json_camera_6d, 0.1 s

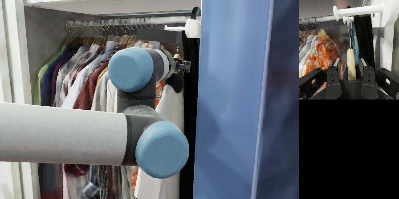R 60 -100 743, 34 -16 93, 94 16 -31, 38. Camera 838, 0 -98 -21
{"arm": {"position": [0.060, -0.100, 0.743], "rotation": [0.096, -0.974, -0.207, 0.937, 0.159, -0.311], "gripper": 0.038}}

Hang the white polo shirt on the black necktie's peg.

{"arm": {"position": [0.051, -0.102, 0.723], "rotation": [0.094, -0.974, -0.207, 0.937, 0.157, -0.313], "gripper": 0.038}}
